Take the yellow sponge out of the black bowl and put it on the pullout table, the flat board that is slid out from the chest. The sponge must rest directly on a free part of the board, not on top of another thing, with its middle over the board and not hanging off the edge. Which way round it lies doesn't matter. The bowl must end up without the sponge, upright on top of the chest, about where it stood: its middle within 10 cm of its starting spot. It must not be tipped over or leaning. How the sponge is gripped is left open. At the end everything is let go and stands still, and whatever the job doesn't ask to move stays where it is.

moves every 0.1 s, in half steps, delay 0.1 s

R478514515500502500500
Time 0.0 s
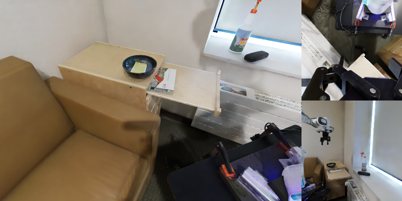C545 R602503346515597484408508462090e616443242

R458526531501504502500
R424546552503508501500
R398562567504512502500
R382572576502516503500
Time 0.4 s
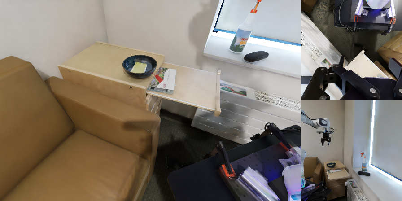C545 R596507351515598486407509464090e615441245

R378576581502518503500
R379574582502520503500
R379570587502520503500
R377566588502522503500
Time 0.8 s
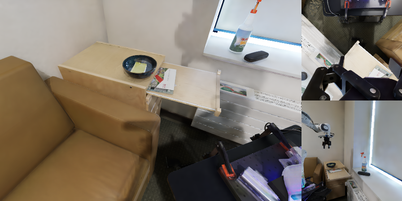C545 R577520363512599488405509472090e609438259

R377564591503522505500
R375566592503524505500
R375568592503524505500
R375570592503524505500
